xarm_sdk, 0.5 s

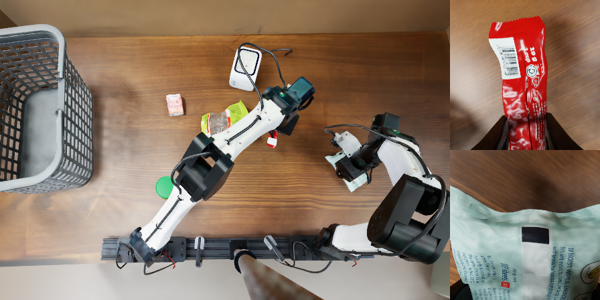R 233 -351 34, 1 1 -100, 52 -85 -1, 67. L 375 -135 55, 21 -14 -97, -49 -87 2, 26. Camera 26 33 893, 30 0 -95, -1 -100 0
right.set_servo_cartesian([232.8, -351.1, 34.5, -179.5, -0.7, 31.4])
right.set_gripper_position(546)
left.set_servo_cartesian([375.4, -135.2, 54.9, 178.8, -14.8, -28.9])
left.set_gripper_position(211)

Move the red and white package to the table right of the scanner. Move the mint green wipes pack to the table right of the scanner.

right.set_servo_cartesian([230.7, -354.6, 16.0, -179.2, 0.8, 31.8])
right.set_gripper_position(508)
left.set_servo_cartesian([369.8, -129.8, 12.9, 180.1, -11.6, -29.6])
left.set_gripper_position(172)
